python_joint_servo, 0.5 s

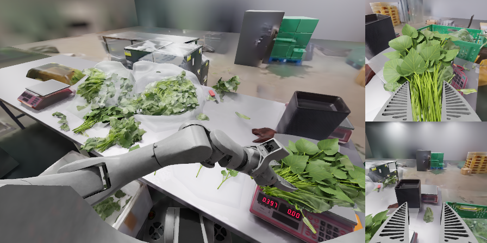R joints -149 -5 93 -138 67 -40 26, -20 -654 419, 89 -30 -35, -32 -95 0, 81. L joints 52 17 68 -121 -37 57 -3, 56 -324 188, 11 -82 -56, -99 -12 -1, 78. Base. Camera -227 28 659, 78 1 -63, 1 -100 0
right.servo_j([-2.599, -0.089, 1.621, -2.410, 1.162, -0.705, 0.460])
right.gripper.move(0.081)
left.servo_j([0.911, 0.295, 1.179, -2.108, -0.638, 1.002, -0.060])
left.gripper.move(0.078)
base.move(0.000, 0.000, 0.000)

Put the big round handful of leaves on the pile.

right.gripper.move(0.082)
left.servo_j([0.886, 0.336, 1.092, -2.252, -0.801, 1.129, 0.018])
left.gripper.move(0.101)
